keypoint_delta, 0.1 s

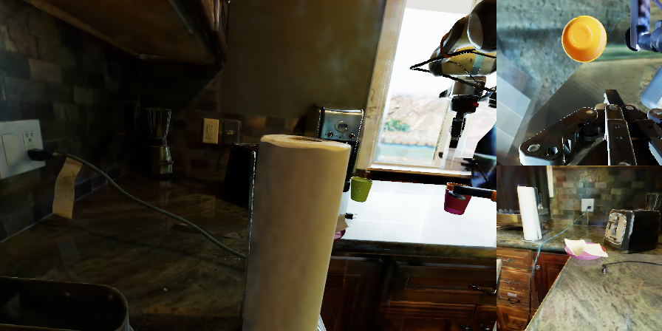R 750 60 861, -4 100 -8, -71 -9 -70, 0. Camera 309, 2 22 97, 100 -8 0

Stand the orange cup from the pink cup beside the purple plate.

R518520510496500504491498497
